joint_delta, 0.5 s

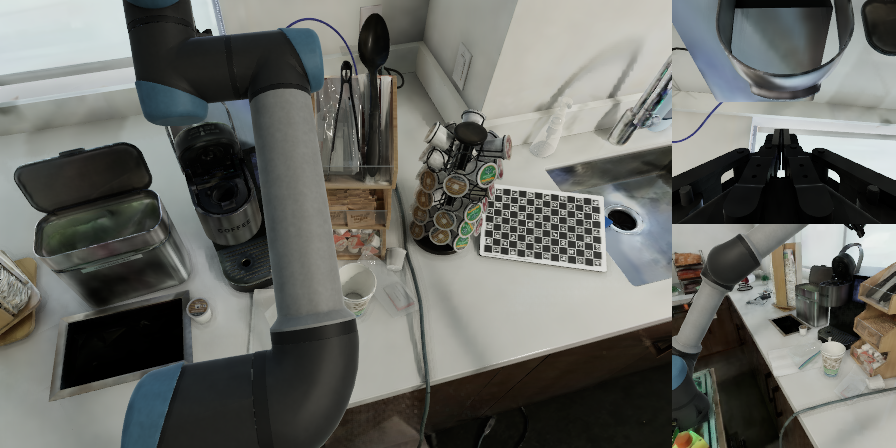R joints -186 -51 24 -103 -82 171, 864 82 481, 65 7 -76, -11 99 0, 1. Camera 142 -1 912, 57 -15 -80, -27 -96 -1

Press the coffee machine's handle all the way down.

R504511535458497503499
